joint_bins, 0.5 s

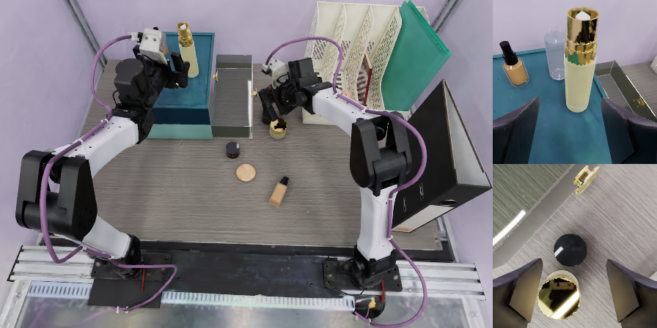R joints 21 123 94 -17 -16 -17, 500 -67 78, 53 51 -68, 71 -71 2, 73. L joints -9 89 57 32 5 -1, 491 218 263, 97 -24 0, -24 -97 2, 66. Camera -128 7 834, 48 1 -88, 4 -100 1

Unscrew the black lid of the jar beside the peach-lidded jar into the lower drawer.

128 128 128 128 127 128 219 128 128 128 128 128 128 196
